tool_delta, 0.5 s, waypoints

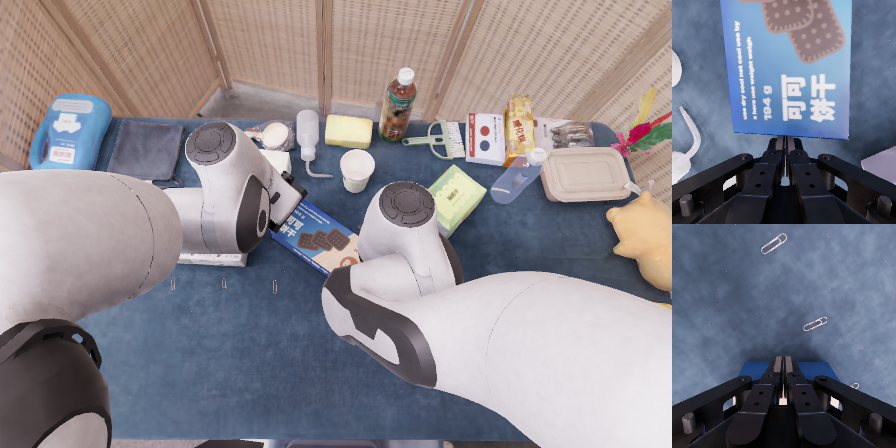R 85 766 201, -3 100 0, -55 -1 -83, 1. L -105 762 333, 16 98 14, -60 21 -77, 1. Camera 819, 2 93 36, 100 -2 0

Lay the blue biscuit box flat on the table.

R515499476501499499499 L489493480500501500499
